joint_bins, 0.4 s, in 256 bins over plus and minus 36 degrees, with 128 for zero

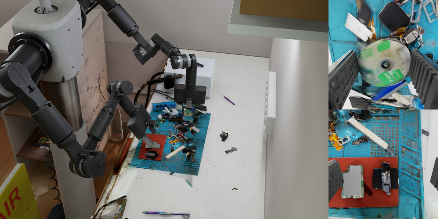R joints -55 85 30 -109 7 105 58, 439 -89 110, 53 3 -85, 6 -100 0, 80. L joints -132 -91 149 -77 -36 100 27, 560 157 84, -2 -1 -100, -100 -8 2, 48. Camera 785 -1495 1327, -16 79 -59, 98 20 0

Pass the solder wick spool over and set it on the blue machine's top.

128 128 128 128 128 128 128 252 78 83 155 184 93 120 111 137
